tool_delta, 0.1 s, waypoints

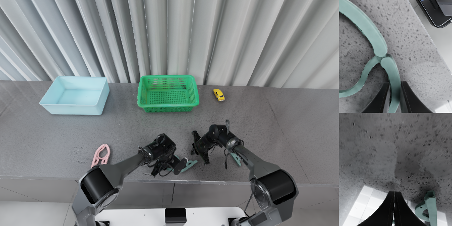R 130 758 359, -33 94 4, 30 15 -94, 0. L -12 770 295, -3 100 0, -58 -1 -82, 12. Camera 788, 1 78 63, 100 -2 0

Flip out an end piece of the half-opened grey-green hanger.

R488513482496496498500 L503497508501500501488
